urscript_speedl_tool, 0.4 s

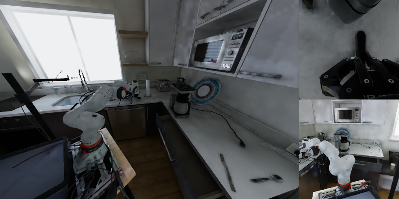R -214 598 1287, -4 90 44, 53 -36 77, 20. Camera 619, 0 45 89, 100 0 0

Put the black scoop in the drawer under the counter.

speedl(in_tool([0.016, 0.022, -0.053, 0.00, 0.00, 0.00]), a=5)
rq_move(254)
